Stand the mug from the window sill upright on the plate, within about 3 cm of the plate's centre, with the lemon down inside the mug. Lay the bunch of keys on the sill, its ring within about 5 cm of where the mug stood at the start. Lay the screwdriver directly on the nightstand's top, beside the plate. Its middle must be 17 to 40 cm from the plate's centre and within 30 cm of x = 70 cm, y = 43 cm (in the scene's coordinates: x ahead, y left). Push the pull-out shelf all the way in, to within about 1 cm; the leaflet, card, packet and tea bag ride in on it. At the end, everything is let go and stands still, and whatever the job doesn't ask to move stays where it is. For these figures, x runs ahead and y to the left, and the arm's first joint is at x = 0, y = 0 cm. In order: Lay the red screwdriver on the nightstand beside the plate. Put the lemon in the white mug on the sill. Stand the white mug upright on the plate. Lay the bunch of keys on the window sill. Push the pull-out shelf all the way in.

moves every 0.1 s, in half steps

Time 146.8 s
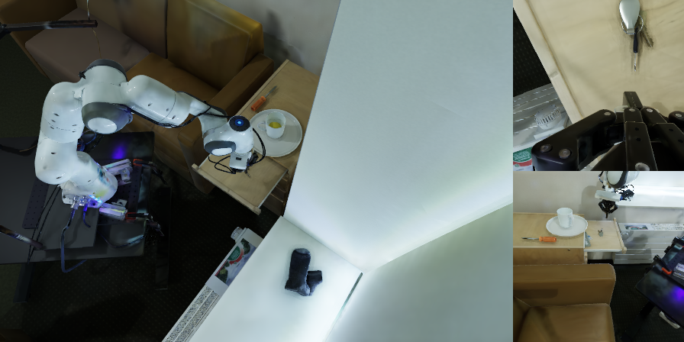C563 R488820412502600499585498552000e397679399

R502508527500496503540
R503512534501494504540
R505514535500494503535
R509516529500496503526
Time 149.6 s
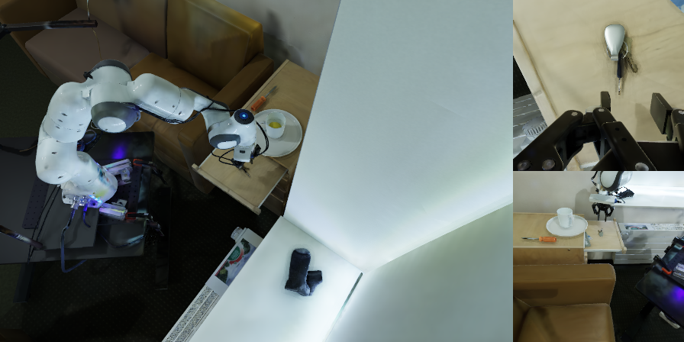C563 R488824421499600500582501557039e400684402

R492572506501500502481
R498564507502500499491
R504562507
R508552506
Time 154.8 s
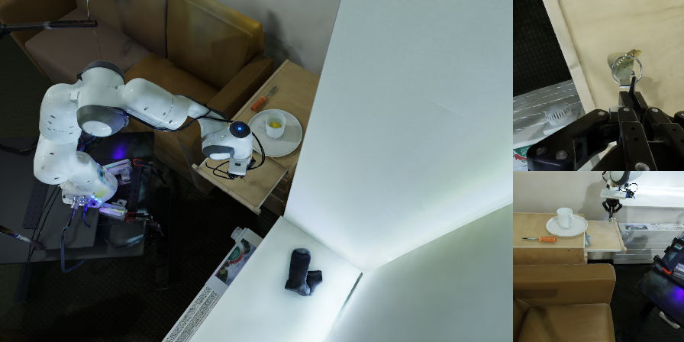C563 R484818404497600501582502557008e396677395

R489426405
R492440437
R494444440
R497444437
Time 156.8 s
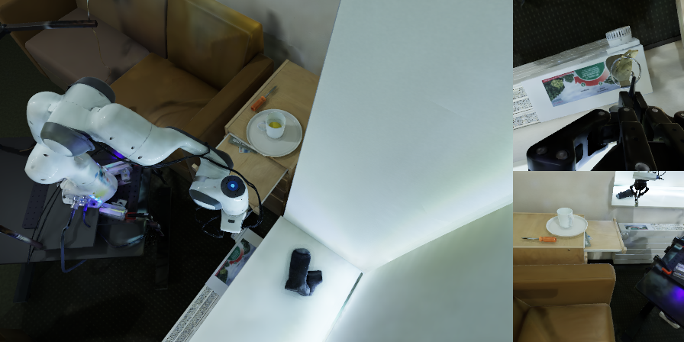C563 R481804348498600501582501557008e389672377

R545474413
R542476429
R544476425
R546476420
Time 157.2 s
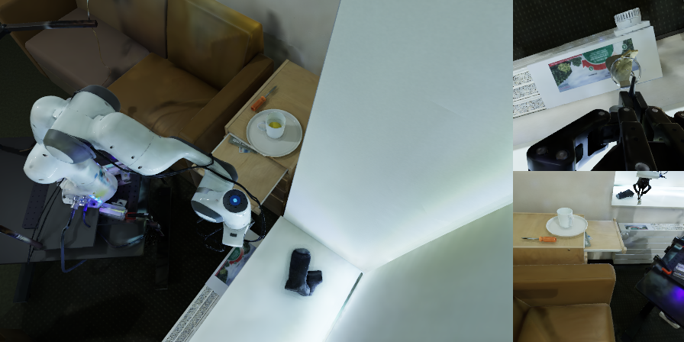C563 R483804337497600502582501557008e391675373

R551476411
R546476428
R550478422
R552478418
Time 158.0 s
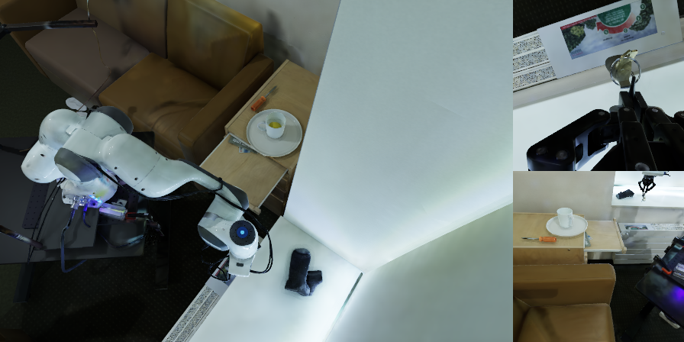C563 R489805314497600502582501557008e396685363

R557480406
R551478424
R549502431495500497492
R547524438495500497492
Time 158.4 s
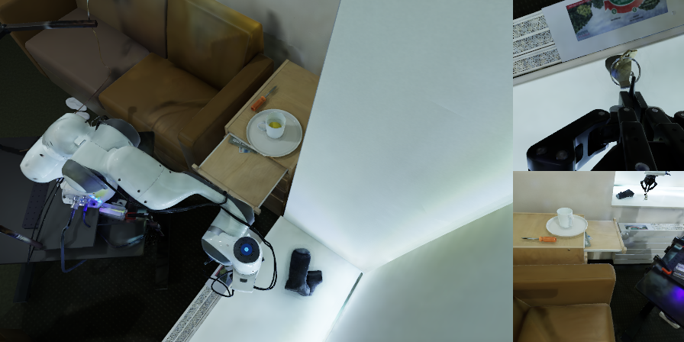C563 R492807303497600502582501557008e399693359

R547538440
R543526451
R540524464495500497492
R538516476496500495492
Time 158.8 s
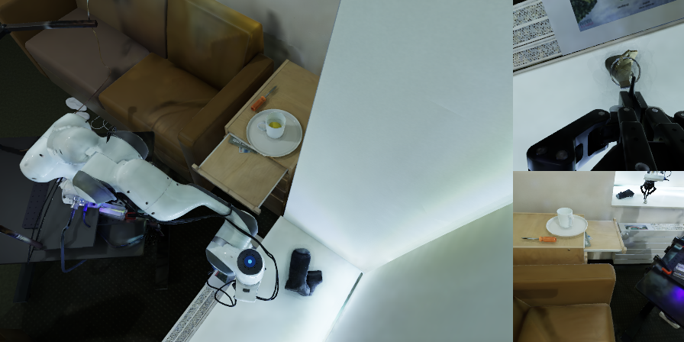C563 R493816298497600503582501557008e402701355

R536510483496500495492
R535506486495500494492
R534500485495500494492
R534496485494500492492
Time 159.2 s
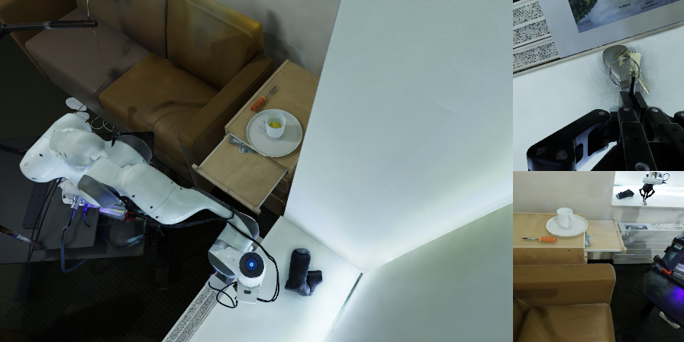C563 R493821299496600503582502557008e404705354

R536494483494502492492
R536492483494502492492
R536492483494502492492
R536492483494500492493
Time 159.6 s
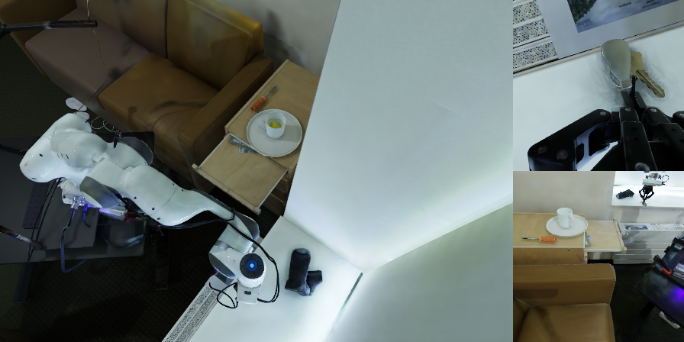C563 R493824298496600504582502557006e404707354

R534492485494500492494
R534492485494500492494
R533492486494502492494
R533492486494502492494
R533490486494502492494
R533490486492500494494
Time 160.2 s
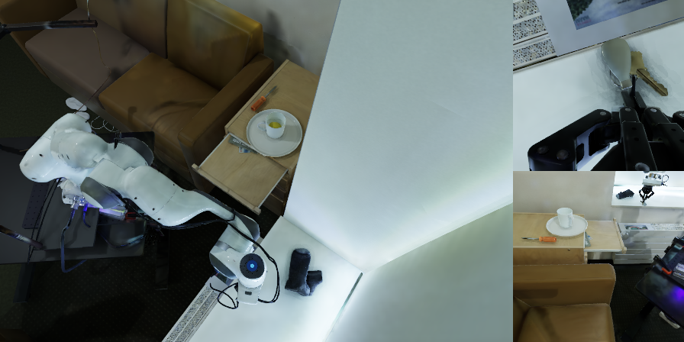C563 R495824298497600503582501557006e404707354

R527492488493500495494
R519490492495502497494
R512490495
R506490498
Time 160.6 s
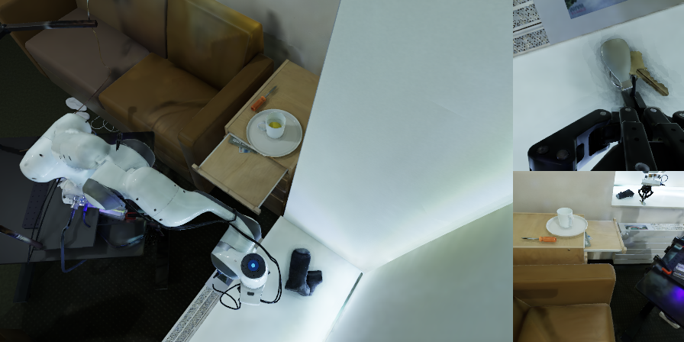C563 R498824297499600501582500557006e405709354

R500492500
R497492500
R494494499
R494494499
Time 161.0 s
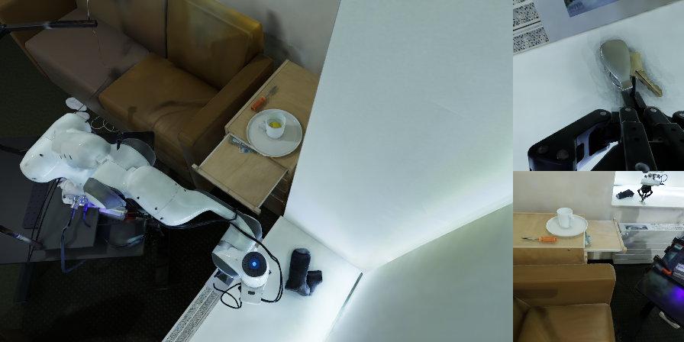C563 R498823296499600500582500557006e405709354

R494496499
R496496501
R496496501
R495496504
R495496504
R495496504
R495496504
R495496504
R495496504
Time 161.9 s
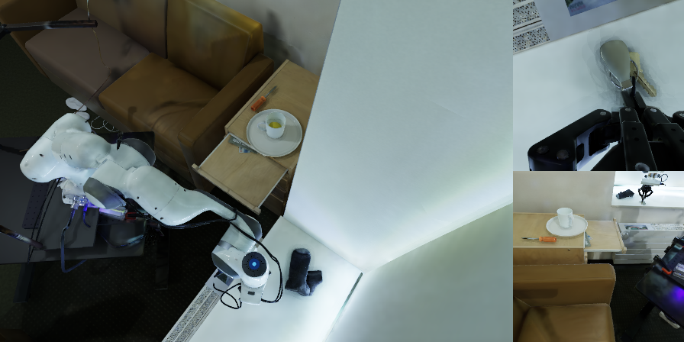C563 R498823296499600500583501556006e405709354

R495498504
R495500504
R495500504501498502522
R495500504501498502522
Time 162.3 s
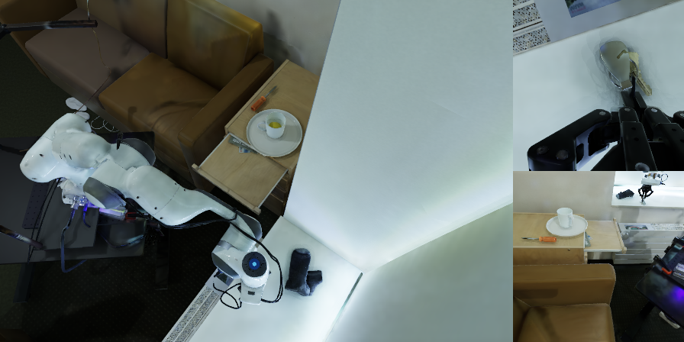C563 R498822296499600500583501556012e405709355

R497500503500498500521
R498500501500498500511
hold
hold
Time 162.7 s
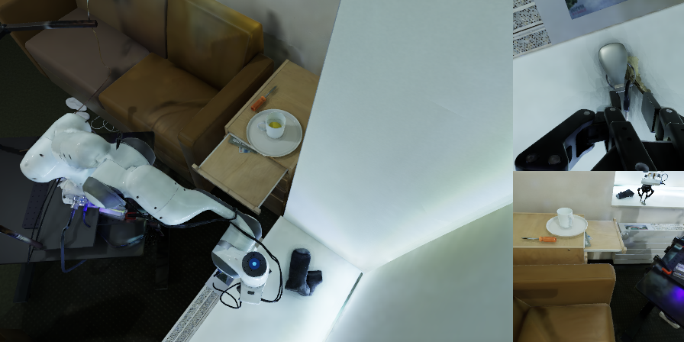C563 R498822297499600500583501556028e405708355

hold
hold
hold
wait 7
R491458508
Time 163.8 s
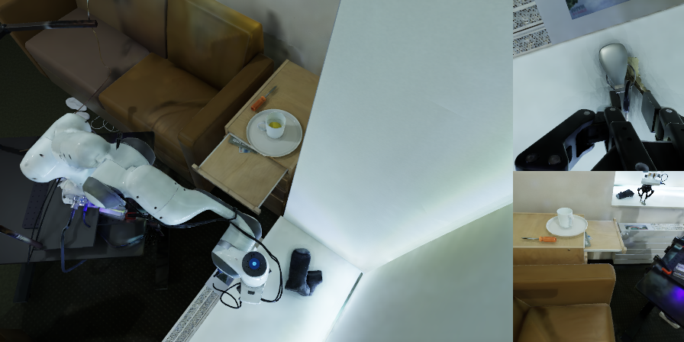C563 R497822297499600500582501557028e405707355

R483414517499496498500
R464410541500486500472
R447420562500476500472
R433446576500472500475
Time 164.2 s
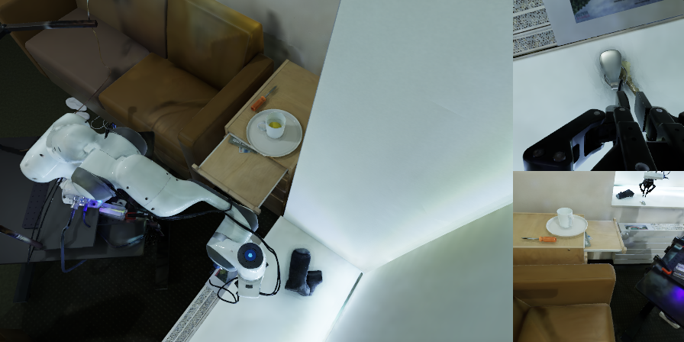C563 R496812300500600500579500562014e402698357

R426472583500468500486
R421488586500466500500
R423496582500466500500
R424496581500466500500
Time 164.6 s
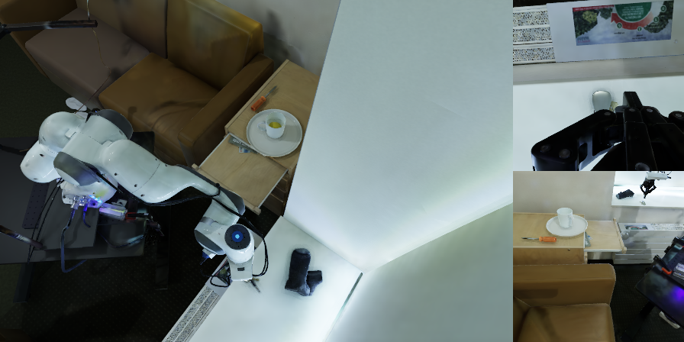C563 R486809313500600500565500576000e395684362

R426494580497466500500
R428492576497466500500
R430494579499466498500
R433496579499466498500
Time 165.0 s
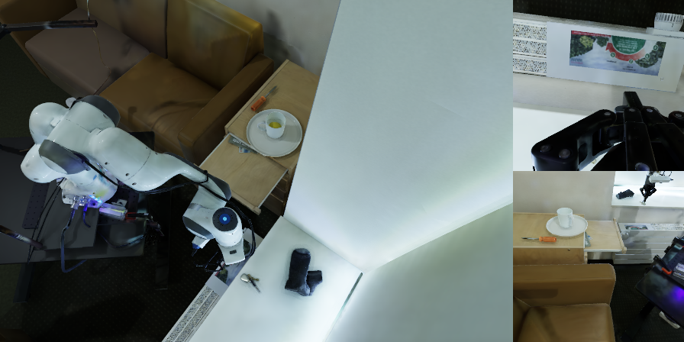C563 R477810326499600500550500587000e389676367

R436500576499468498500
R440506575499468498500
R443510576497468497500
R446512576497468497500
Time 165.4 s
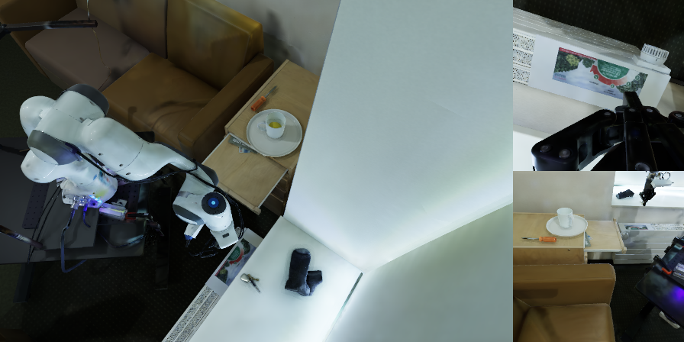C563 R469811337500600500536500593000e385671370

R461506553499476498500
R465510552499478498500
R468514552499476496500
R466522562499472496500
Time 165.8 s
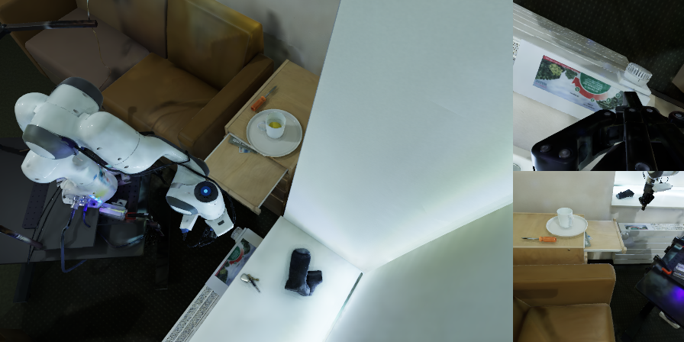C563 R462815348500600500520500598000e382668373

R473518549500480497500
R475520552499480498500
R477524553499478498500
R476530562497476497500
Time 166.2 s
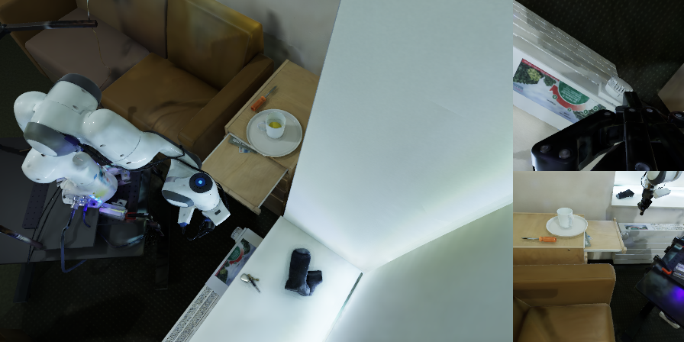C563 R457819358500600500507500600000e382668375

R483524548497482497500
R484528550500482497500
R487532553500480497500
R485542560500476497500
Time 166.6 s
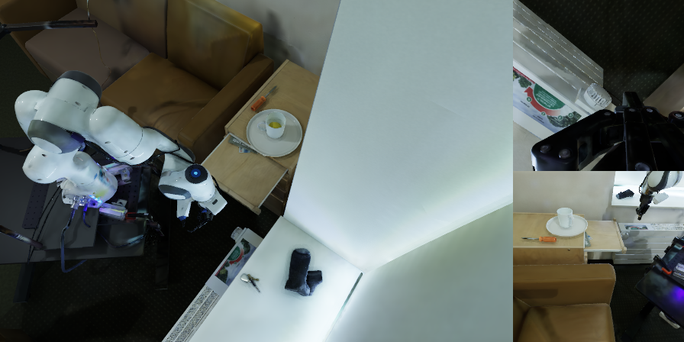C563 R453823368501600500495500600000e383668377

R490536545499482498500
R491542549499482498500
R492548553500482497500
R490554560500478497500
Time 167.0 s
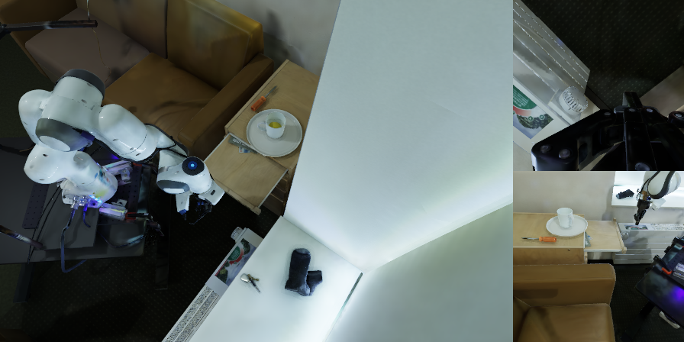C563 R449828378502600500483500598000e385669379

R493546542499484498500
R496550542499486498500
R499554545499486498500
R497558549497484497500
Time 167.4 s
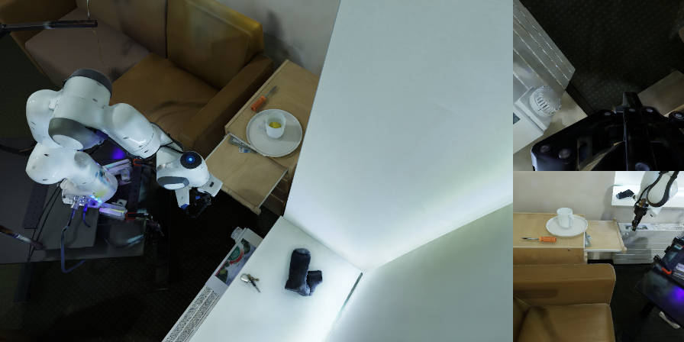C563 R446834387502600501471499596000e390672382

R501550538499488498500
R504550533499492498500
R509544524497496497500
R514542517
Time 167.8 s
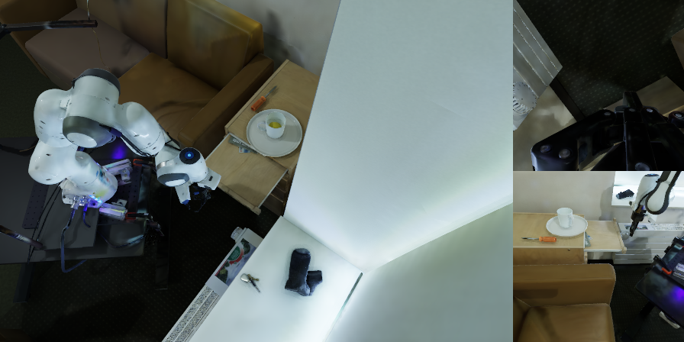C563 R444839395502600502464499593000e394675386

R516540516496500498500
R517536512
R522532508496502498500
R525530502
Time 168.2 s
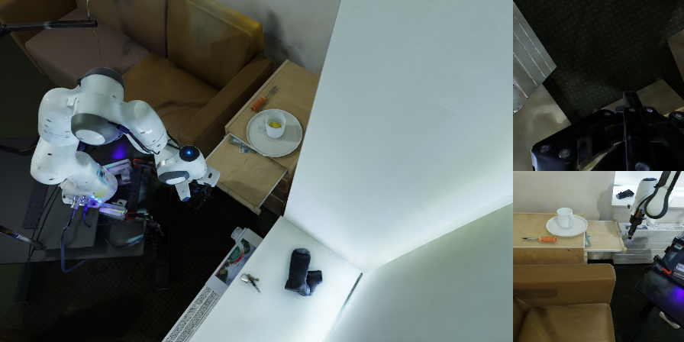C563 R442842398502600502462499592000e396677389

R527530501497502497500
R526530500
R526530500
R526526497
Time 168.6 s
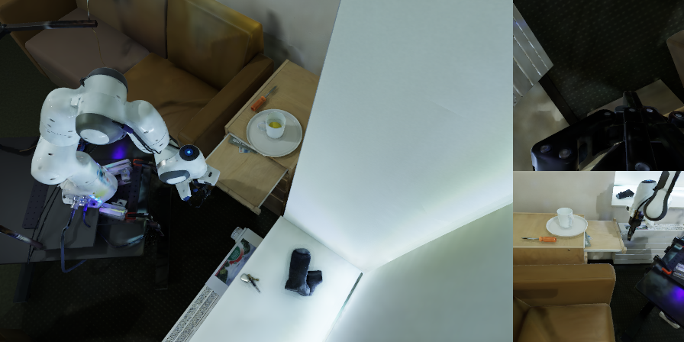C563 R442844400502600502460499592000e397679390

R526522494
R528520490496504498500
R527518488496504498500
R528516487496506498500
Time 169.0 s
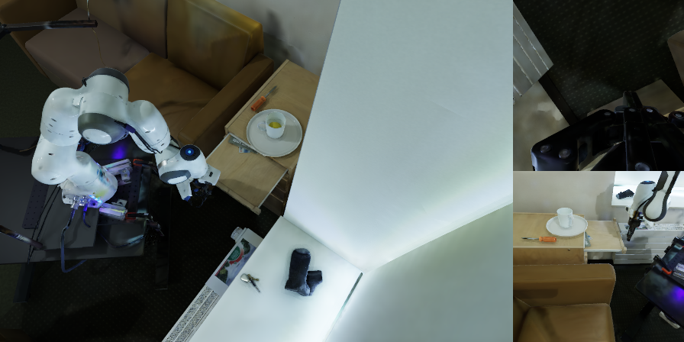C563 R443845400502600502460500592000e398680391

R522516489
R515512496
R506508498
hold
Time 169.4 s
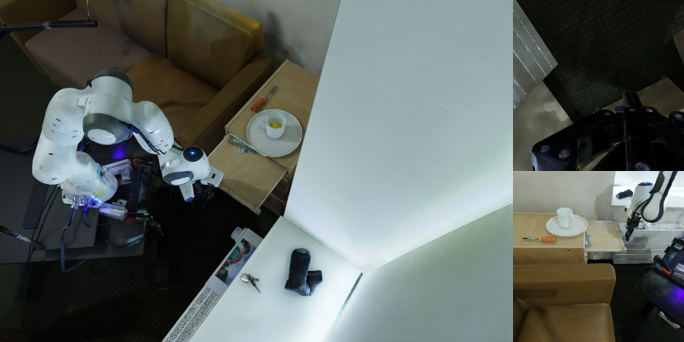C563 R445847400503600500462501592000e400682392

hold
R499496498
R498494501
R498494501
R498494501
R498494501
R498494501
R498494501
R498494501
R509494514503496497500
R517496527503492495500
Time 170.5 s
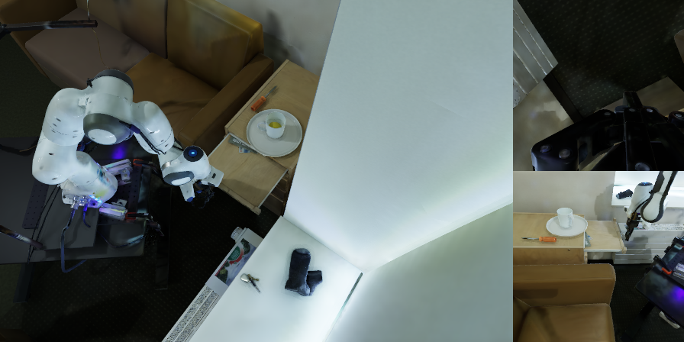C563 R446847400503600501461501592000e400682392

R525498539505490493500
R530500545504488492500
R541502559505484491500
R550506570507482489500
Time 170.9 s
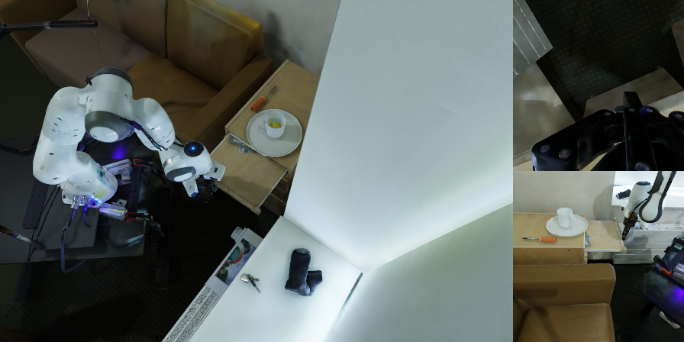C563 R450846406507600502456501590000e400683394

R558510579508480488500
R568512592510476484500
R576512604513474481500
R563512585511480485500
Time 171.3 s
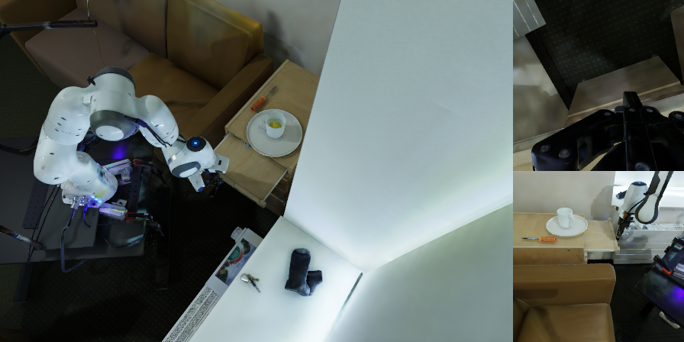C563 R456845414512599505449501586000e401684396

R563514588511480485500
R566514588511478485500
R571514597513476484500
R561514582513480487500
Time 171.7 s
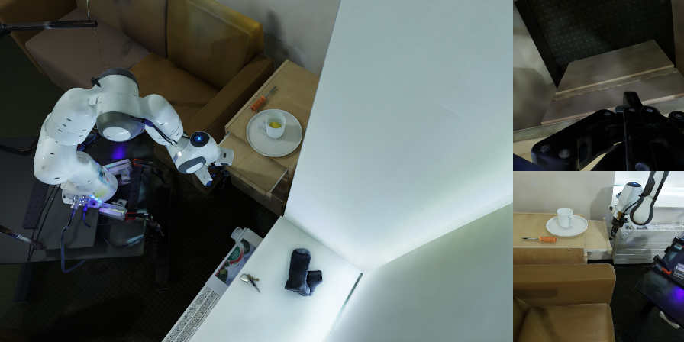C563 R464845425517598511441501581000e404688398

R562514587513480487500
R565514591514480486500
R571514597516478484500
R559514584515482487500
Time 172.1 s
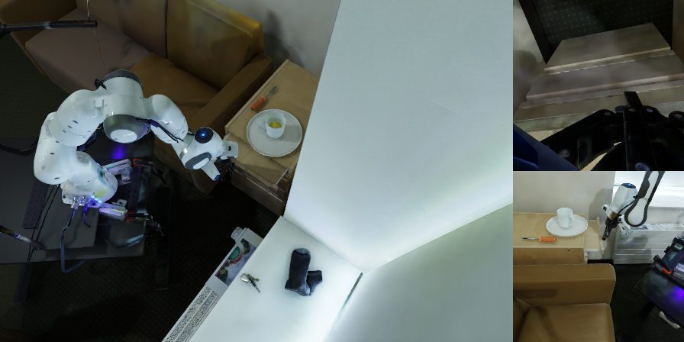C563 R470845433521597515435502576000e406691399

R561514582515482487500
R558514576515482487500
R557514572514482488500
R553514567515486490500
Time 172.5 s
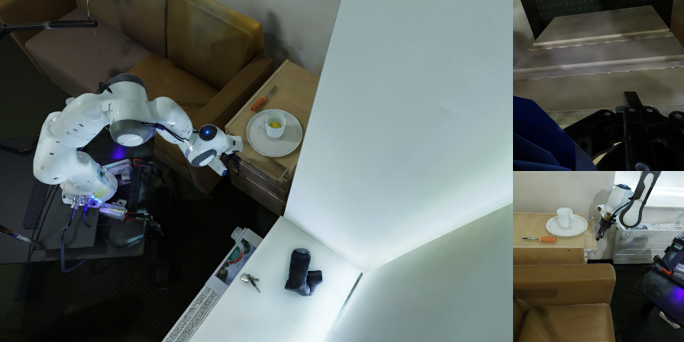C563 R475845442523595521430502571000e408695399

R547514560514488491500
R542514554512490493500
R535514542509492495500
R531512537509494495500
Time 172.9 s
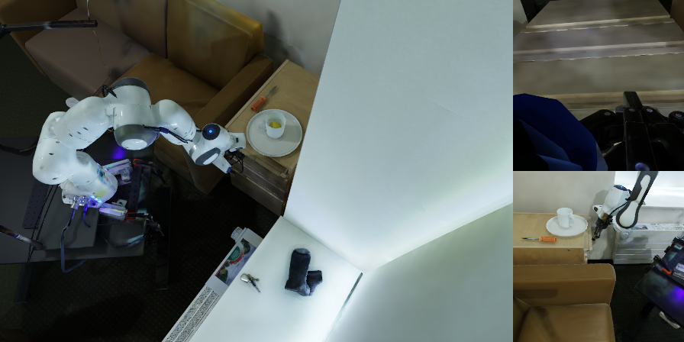C563 R479845447525594525427501568000e410698398

R529512535509494495500
R528512534507494496500
R529510535507494496500
R529510535507492496500
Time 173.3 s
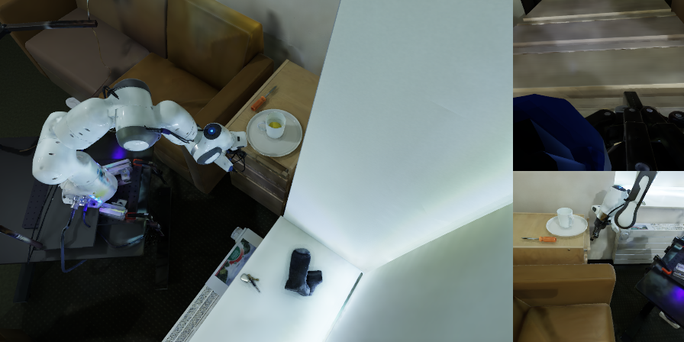C563 R481846450526593527426501567000e410700398

R527510532507494496500
R523510528506494498500
R521512522506496498500
R518512519506496498500
